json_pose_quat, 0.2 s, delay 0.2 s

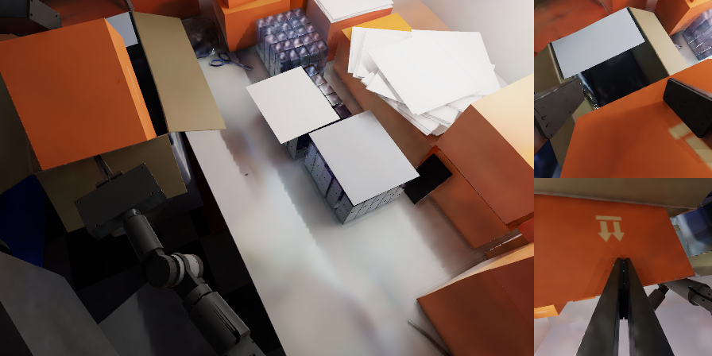R 272 305 302, 16 99 -6, -99 16 0, 0. L 372 609 399, 40 30 -86, 65 -76 4, 85. Camera 266 -227 958, 33 33 -89, 71 -70 0
{"right": {"position": [0.272, 0.305, 0.302], "rotation": [0.522, -0.473, 0.553, 0.444], "gripper": 0.000}, "left": {"position": [0.372, 0.609, 0.399], "rotation": [0.074, -0.904, -0.338, -0.251], "gripper": 0.085}}

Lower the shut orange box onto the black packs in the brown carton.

{"right": {"position": [0.273, 0.300, 0.304], "rotation": [0.523, -0.472, 0.557, 0.440]}, "left": {"position": [0.371, 0.604, 0.396], "rotation": [0.075, -0.912, -0.321, -0.245], "gripper": 0.086}}
